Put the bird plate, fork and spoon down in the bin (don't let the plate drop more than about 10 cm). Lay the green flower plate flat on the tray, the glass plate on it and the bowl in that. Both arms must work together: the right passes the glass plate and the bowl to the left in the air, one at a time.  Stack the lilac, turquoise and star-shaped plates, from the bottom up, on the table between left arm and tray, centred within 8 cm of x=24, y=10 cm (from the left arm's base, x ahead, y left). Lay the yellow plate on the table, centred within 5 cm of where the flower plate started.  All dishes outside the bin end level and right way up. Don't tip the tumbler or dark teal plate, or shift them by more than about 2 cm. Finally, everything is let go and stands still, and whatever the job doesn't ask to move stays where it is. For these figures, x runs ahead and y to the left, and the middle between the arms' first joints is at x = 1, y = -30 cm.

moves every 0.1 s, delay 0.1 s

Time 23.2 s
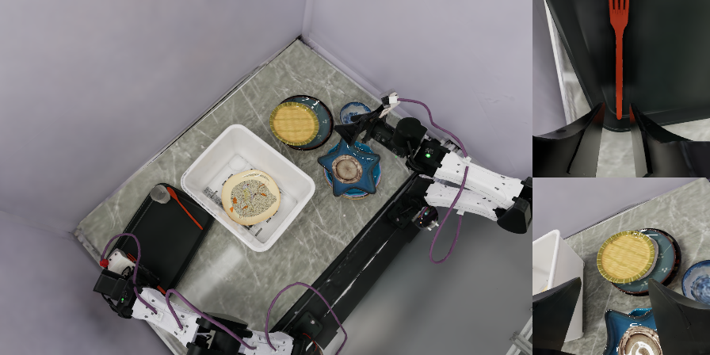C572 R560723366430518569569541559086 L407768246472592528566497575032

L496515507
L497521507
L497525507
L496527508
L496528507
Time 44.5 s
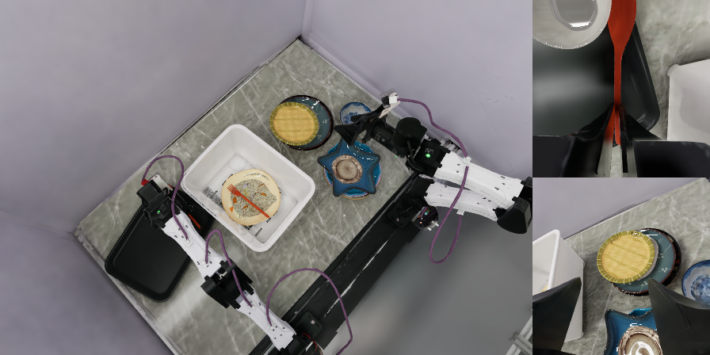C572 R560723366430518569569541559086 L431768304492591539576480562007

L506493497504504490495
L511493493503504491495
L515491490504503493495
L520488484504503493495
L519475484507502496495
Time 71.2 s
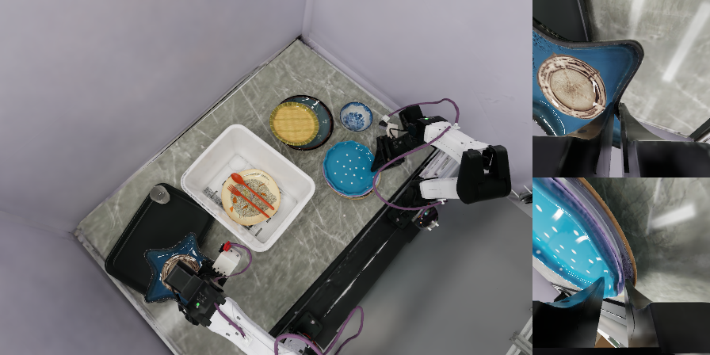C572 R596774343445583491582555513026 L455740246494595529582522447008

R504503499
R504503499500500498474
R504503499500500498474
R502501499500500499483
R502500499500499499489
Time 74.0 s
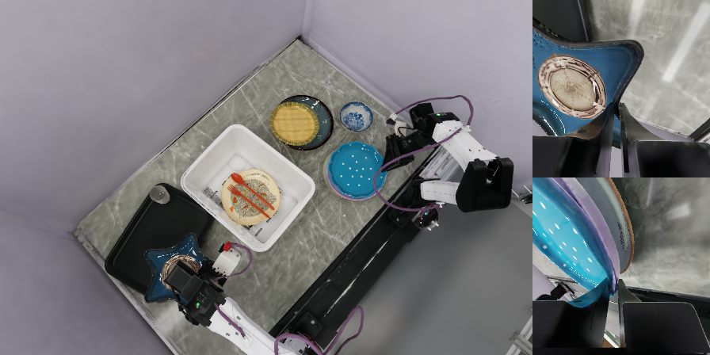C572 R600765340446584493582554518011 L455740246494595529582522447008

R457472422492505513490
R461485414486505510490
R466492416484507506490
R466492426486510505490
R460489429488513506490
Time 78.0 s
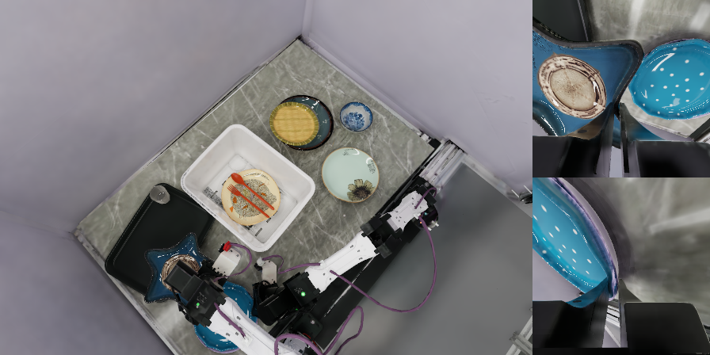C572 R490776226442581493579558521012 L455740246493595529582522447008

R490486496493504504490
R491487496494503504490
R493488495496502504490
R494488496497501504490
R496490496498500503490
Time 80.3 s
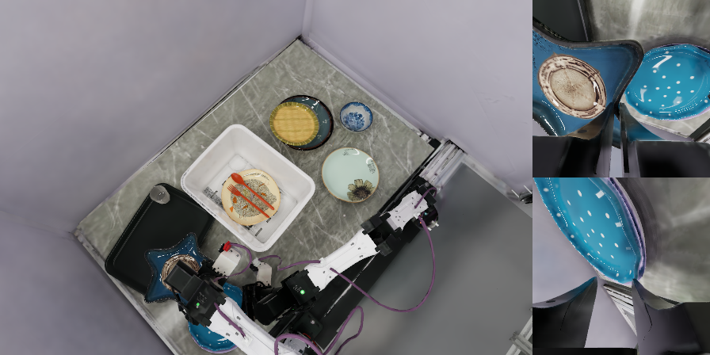C572 R483767223434574487573567511044 L455740246493595529582522447008

R523496512506500491500
R526486512506500491500
R528481512506500491500
R530483511506500490500
R527498511507500489500
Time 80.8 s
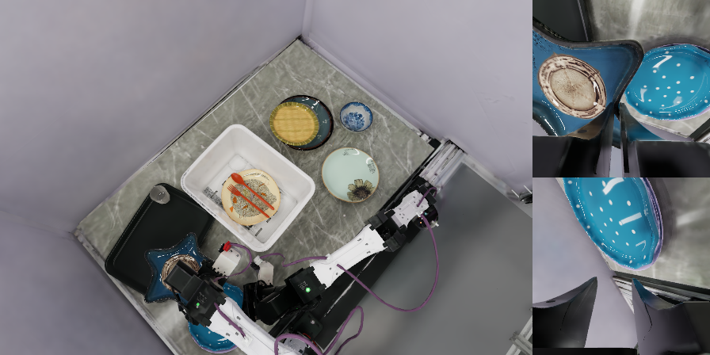C572 R485756223432572486571569510044 L455740246493595529582522447008

R524513511508500489500
R521525510508500488500
R520531510508500488500
R520531509508501488500
R519530509508501488500
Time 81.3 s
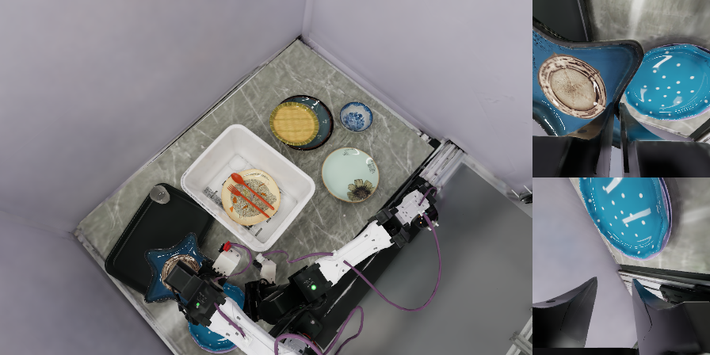C572 R486750224432572486571569510044 L455740246493595529582522447008

R518529508507501489500
R515525507506500491500
R511521505505500493500
R508518504504500495500
R505514504503500496500
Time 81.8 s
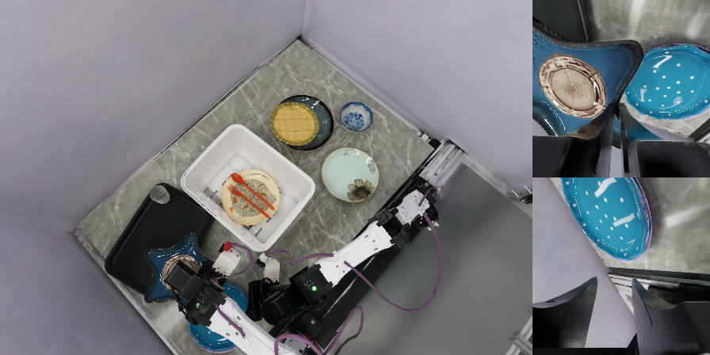C572 R490754226437577489576564513044 L455740246493595529582522447008

R502512502502500498500
R500508501
R499506500
R498503499
R498501499
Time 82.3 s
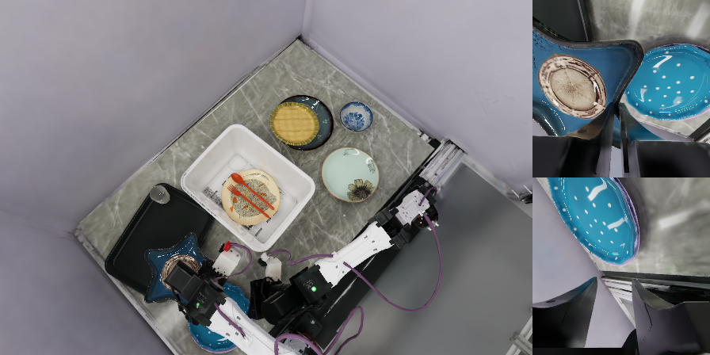C572 R492757227440579491578561514044 L455740246493595529582522447008

R498501499
R498501499
R498500499
R498500499
hold
hold
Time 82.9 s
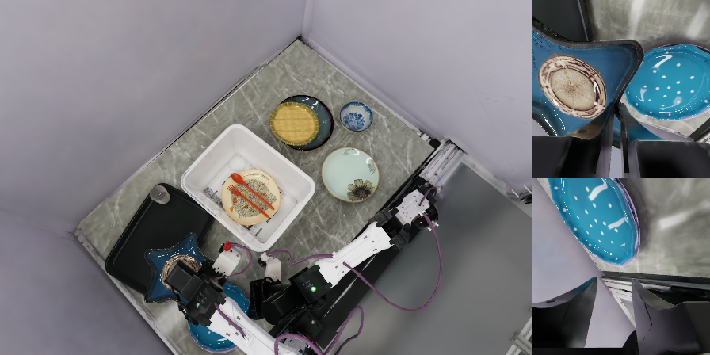C572 R491757227439579491578562514044 L455740246493595529582522447008

hold
hold
hold
R510501501501501501484
R521500503501502502484
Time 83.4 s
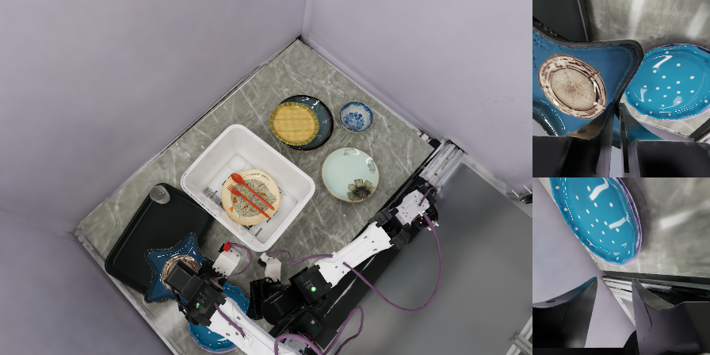C572 R491757227439579491577562514042 L455740246493595529582522447008

R538496512502504504488 L504500497501497500493
R546473516500504510500 L508500494501493499493
R544447528498506516500 L516501489502486498493
R539435538496508520500 L521500486503480498493
R533438551496510519500 L527500482503474497493
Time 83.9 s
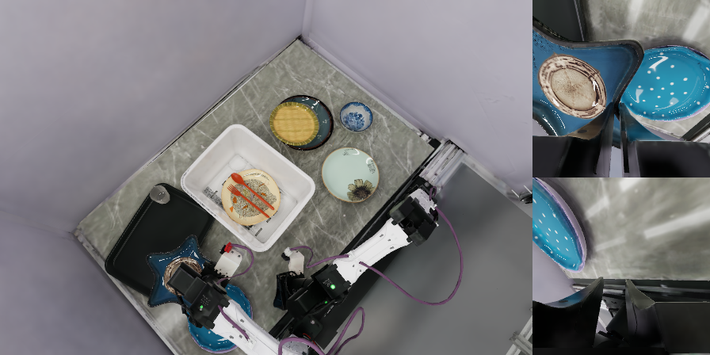C572 R511766235441581500580558519029 L458740244493595529585521452008

R532450560497510516500 L530500480503470497493
R527458566498511512500 L531502479504467497493
R524461572498513510500 L532504478504465496493
R521461576498515509500 L532506477504464496493
R523462577498515507500 L531508478504464496493
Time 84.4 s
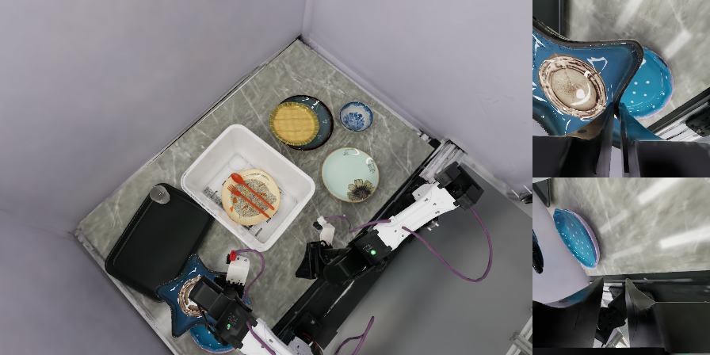C572 R526752258431572506573568510029 L471740235485594531597520485008

R525465577498515506500 L530522479503466496493
R529469579498516504500 L527535480503468496493
R534476579499516502500 L517543486501476497493
R537480578499516501500 L506543493500483498493
R538485577500517500500 L495537500500490501493
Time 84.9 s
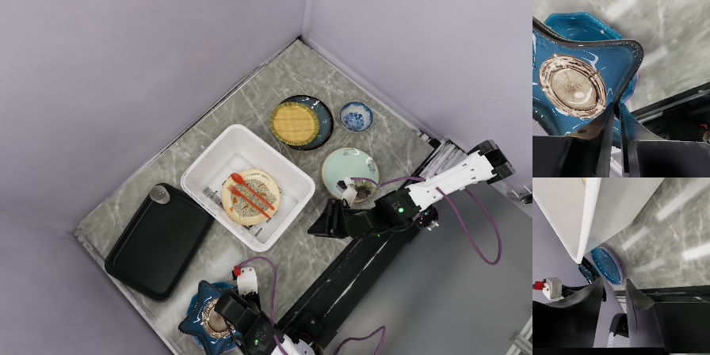C572 R535738287427565518565575493029 L484750227481594529597514520008

R539490576500517500500 L490533504500495503493
R535499575500517500500 L490528504500497504493
R531506575500517501500 L490524504499498504493
R519518573500518502500 L491515503499498503493
R507524569500518503500 L492508502499499503493
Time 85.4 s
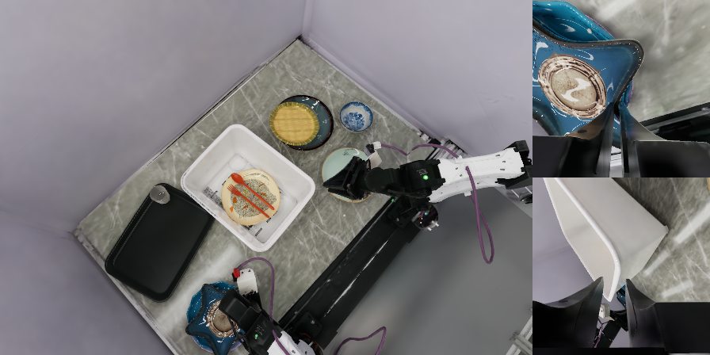C572 R547733320431561539555579473029 L485762227480594529596513525008

R492532562500517506500 L493504501498499502493
R482534558501517510500 L495505499497499501493
R475537551503516512500 L497505498497499500493
R472534547505516513500 L498506497496499500493
R471522542506516515500 L498505497497499500493
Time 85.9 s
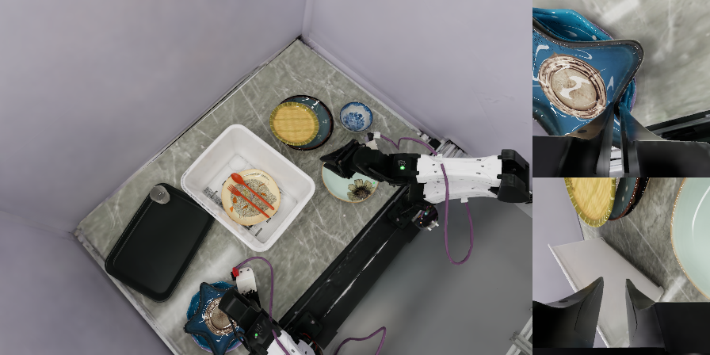C572 R547752344444561556547579460029 L483762228478593530596515526008

R473512540507516517500 L499504498
R478502534507515516500
R483497529506513515500
R490492521505510512500
R495490515503507509500
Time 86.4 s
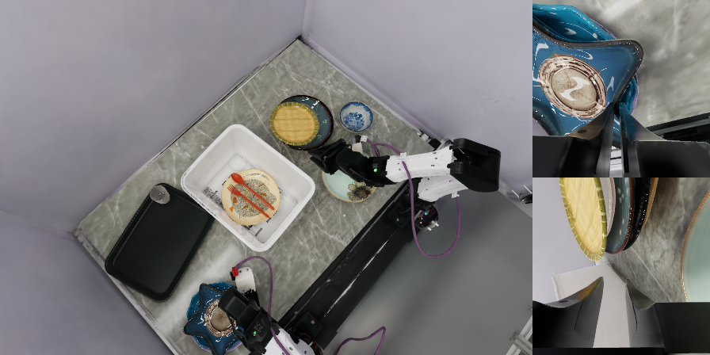C572 R539762354448553567533585459029 L483763227477593528595516526008

R499491510502505506500
R501494508501503504500
R502497506500503502500
R502498506
R502500504
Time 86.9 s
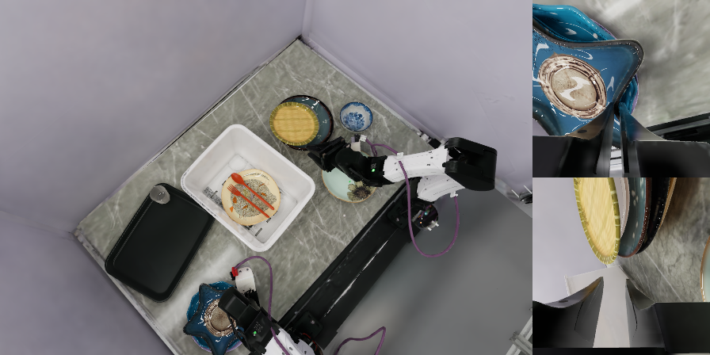C572 R538760357448548570527588460029 L483763227477593528595516526008

R502500503
hold
hold
hold
hold
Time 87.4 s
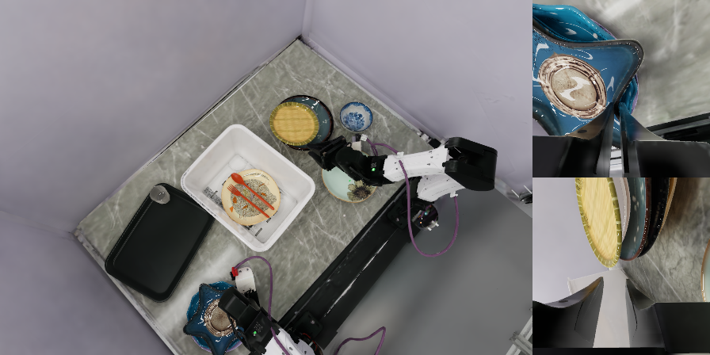C572 R539760358449548571525588459029 L483764227477593528595516526008

L501500499500500500535
L502500499500500500535
L502500499500500499530
L505501499
L508494497
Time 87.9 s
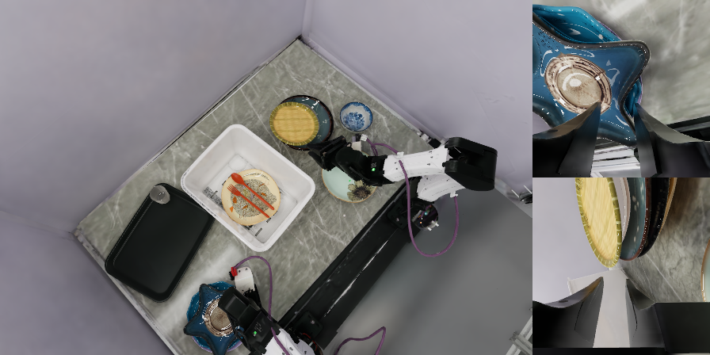C572 R539760358449548571525588459029 L482763227475593527595518527042

L510486494
L513478492
L514472490500501498500
L517478490501508501500
L520486490501514502500
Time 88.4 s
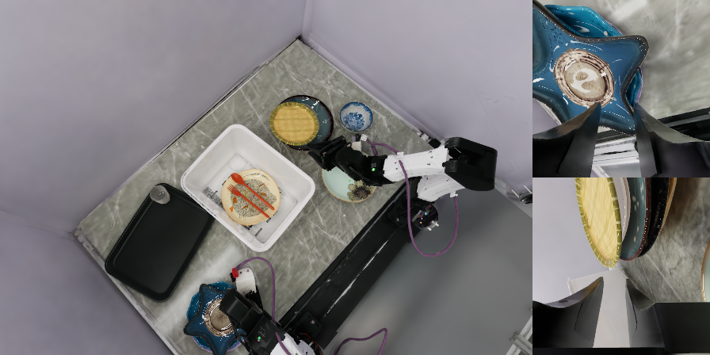C572 R539760358449548571525588459029 L482757227472592529594520527042

L524488496501523505500
L528487503502529506500
L532485513501533506500
L534482520501535506500
L535479528500535507500
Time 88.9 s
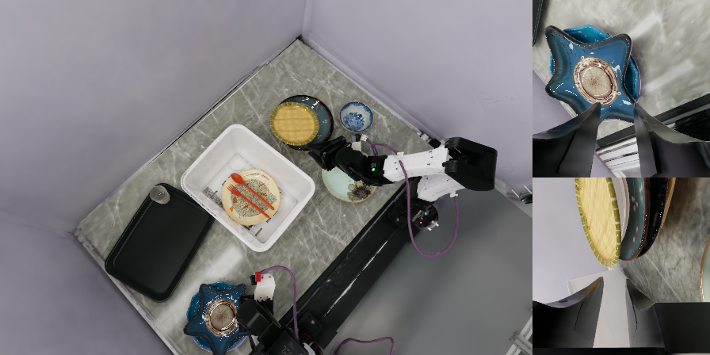C572 R539760358449549571526587459029 L488749228468585542594534503042

L533475532501533509500
L534478538503530512500
L534484540505527513500
L536498546508522513500
L535508552511518513500
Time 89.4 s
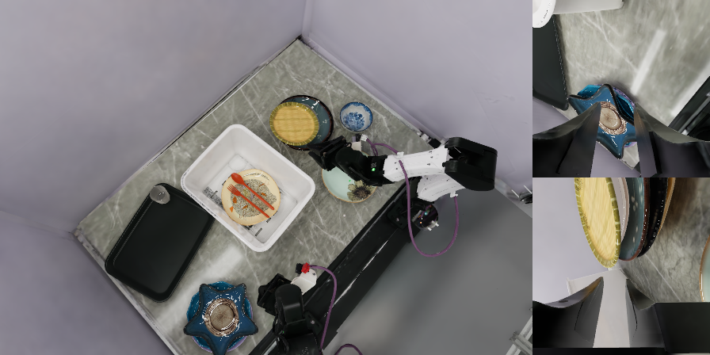C572 R539760358449549571526587459029 L504742243483579558578547459042

L536521556511516514500
L536524559513515514500
L537517563517516514500
L539510565520518513500
L541504565522521513500
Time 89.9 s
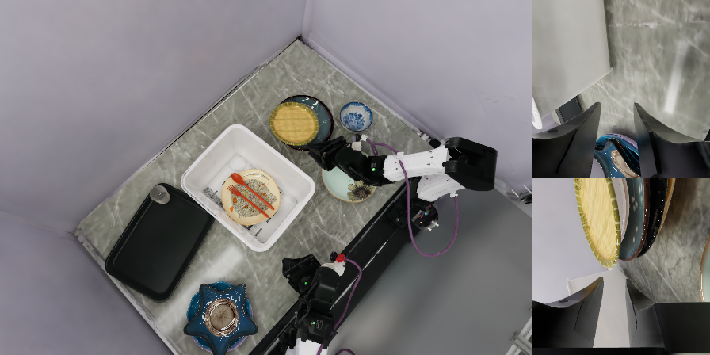C572 R539760358449549571526587459029 L520753262490572568553562442042

L544502564523523514500
L548502562523525514500
L552500562523526513500
L556498563522527512500
L560497563520528511500
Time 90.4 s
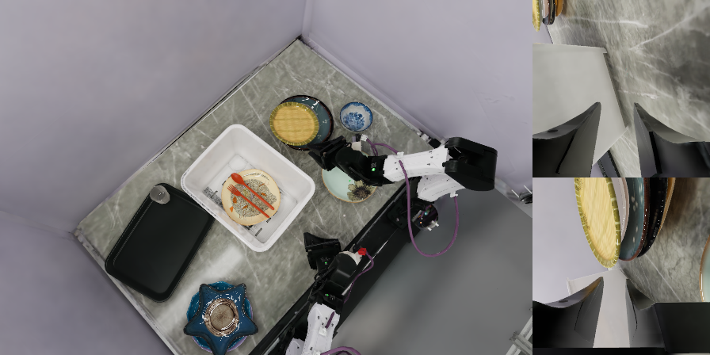C572 R539760358449549571526587459029 L537763282500560580522578441042

L563495561517528510500
L567490563515528507500
L561489557513525505500
L553495547509522504500
L541501533505518504500
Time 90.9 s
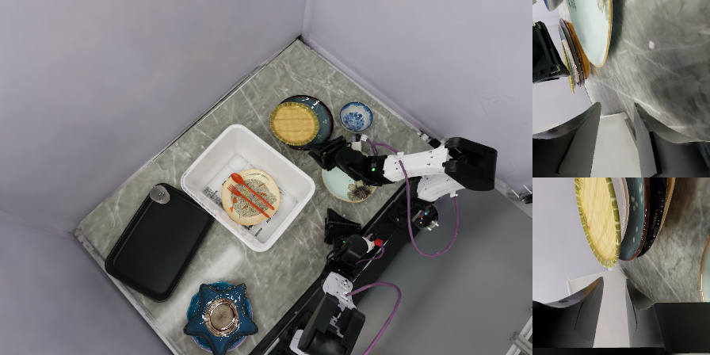C572 R539760358449549571526587459029 L556768302517552583495585448042

L533504524503515504500
L523501515502511502500
L516498509502508501500
L511497505502506500500
L509496505502504499500
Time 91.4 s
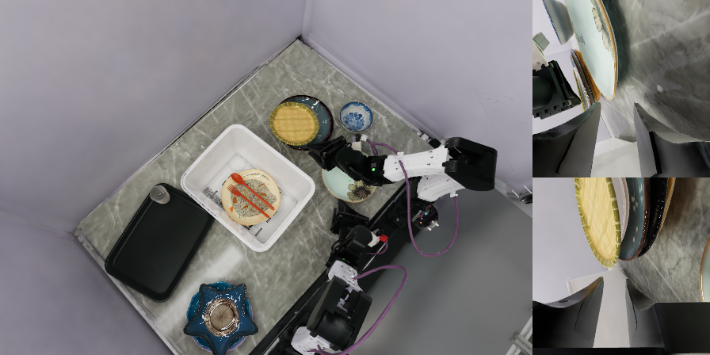C572 R539760358449549571526587459029 L563770308525552582485585450042

L508496505502504499500
L508497504501504499500
L507498504501503499500
L505498503
L502499502
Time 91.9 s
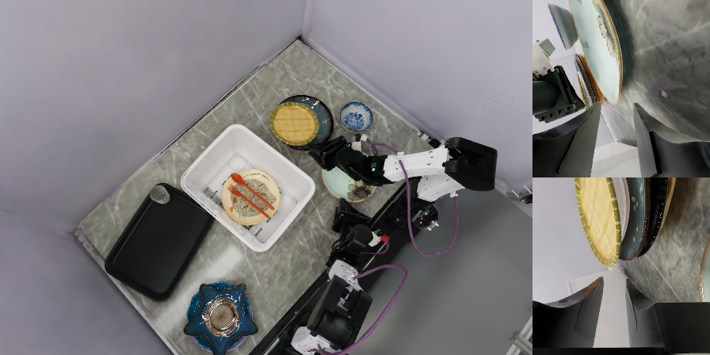C572 R539760358449548571526587459029 L565770309528551582484586452042

hold
hold
hold
R497502504500499501500 L501503504500501500486
R494503508 L503505509500503501486
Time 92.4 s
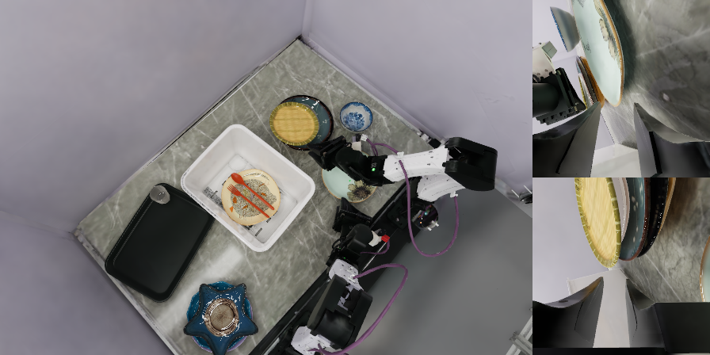C572 R539760358449549571526587459029 L566770310529550581484586452040

R491505512500500502500 L504507513500505501490
R489508513 L503507515500505501500
R486508512501498501500 L501505515500503501500
R485504512501498502500 L502504515501503500500
R483499512502498503500 L502504513
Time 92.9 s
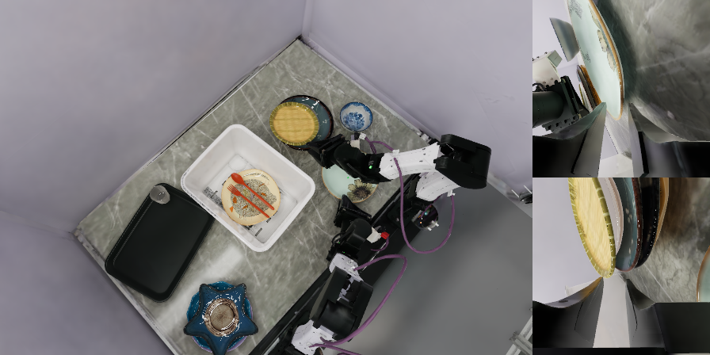C572 R539763361450550571525587457029 L568772314532551580480586453029

R482498512502498503500 L501505512
R483499511502498503500 L498503508
R484500511502498502500 L498501506
R485501509502498502500 L496500503
R485500509502498502500 L495500502
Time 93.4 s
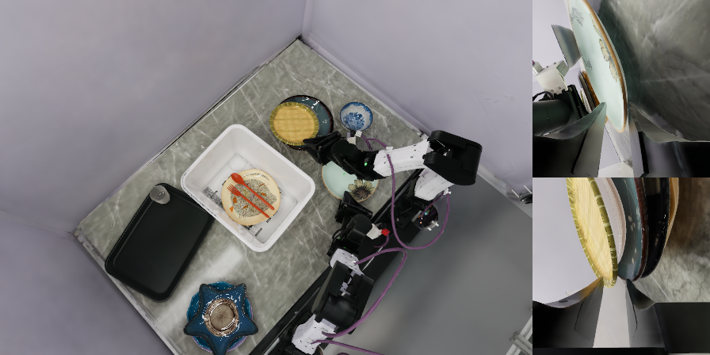C572 R536765365449549570523587456029 L570773317534550579480586454029

R487499507503498501500 L495501502
R489497506503498501500 L495501502
R490496504503498501500 L495501502
R491497504 L497501501
R492497504
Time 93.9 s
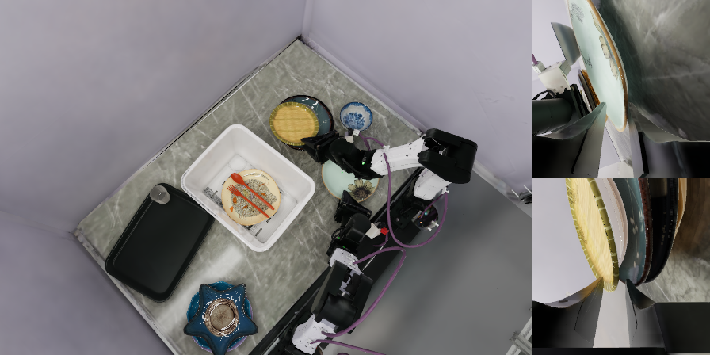C572 R534765366448549570523587457029 L569773318534550580480587454029

R492498504
R493498503
R495499501
R498499500
hold
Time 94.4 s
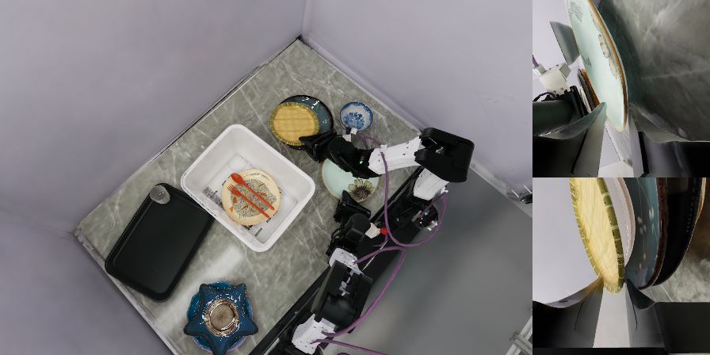C572 R532765367447547571523588459029 L569773318534550580480586454029

hold
hold
R500501500499500500471 L500500500500500500472
R500501500499500500471 L500500500500500500472
R500501500499500500482 L500499500500500500483
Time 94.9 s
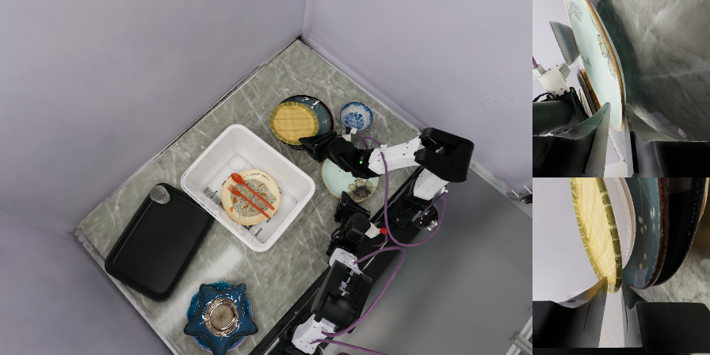C572 R532765367447547570523588459012 L569774318533551579480586453011

R500500500500501500495 L501494501
R500497501500501501495 L501493501
R500497501500501501495 L501494501
R500497501 L500494501
R500497501 L501494501
R500497501 L501494501
R500497501 L500494501
R500497501 L500494501
R500498501 L501494501
R500498501 L501494501
R500498501 L501494501
R500498501 L501494501
R500498501 L501494501
R500498500 L501495501
R500498500 L501495501
R500498500 L501495501
R500497500 L501495501
R500497500 L501495501
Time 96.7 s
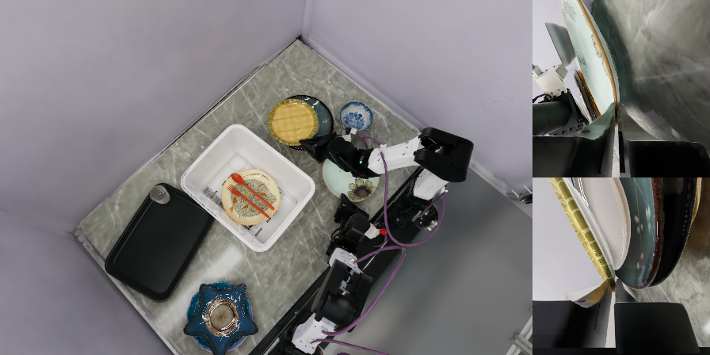C572 R532766367447548570524587458006 L569775317533552579479586452004

R499497500 L501496501
R499497500 L501496501
R499497500 L501496501
R499497500 L501496501
R499497500 L501496501
R500498500 L501497501
R499497500 L501497501
R499498500 L501498501
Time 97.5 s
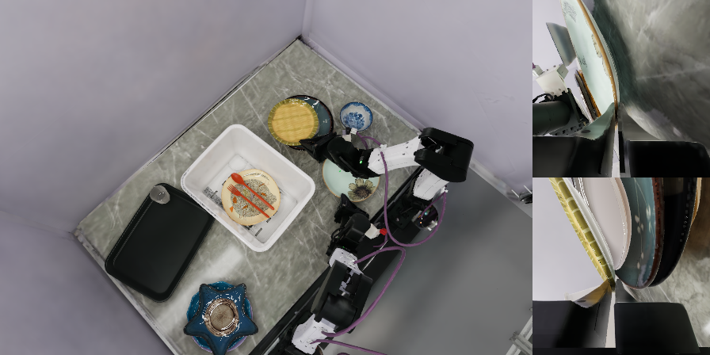C572 R533766367448548570524588458006 L569774317534552579479586453004

L501498501
L500498501
R500491500 L500498501
R500484500498500500495 L500498501
R499476500497500500495 L500498501
R498471500496500501495
R500472499494499499495 L500491501
R503477497492498497495 L500483500
